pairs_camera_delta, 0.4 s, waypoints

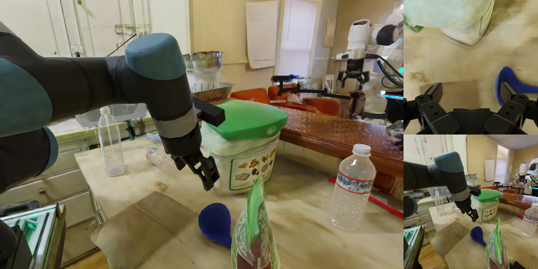R -17 94 490, 17 73 67, 70 38 -60, 85. Camera 378, -2 -94 -34

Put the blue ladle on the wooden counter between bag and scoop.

position x=+11 y=+21 z=-13 rotation rx=-0.4 ry=+0.0 rz=-0.2 grip=-49
